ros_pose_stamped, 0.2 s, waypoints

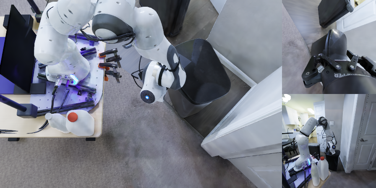R 494 -3 -28, 39 60 -70, 72 28 64, 87. Camera 336 -501 1206, 0 30 -96, 100 -1 0
pose: {position: {x: 0.4939, y: -0.0025, z: -0.0281}, orientation: {x: 0.460, y: 0.799, z: 0.388, w: 0.019}}
gripper: {position: 0.0874}

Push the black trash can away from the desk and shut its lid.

finished: true
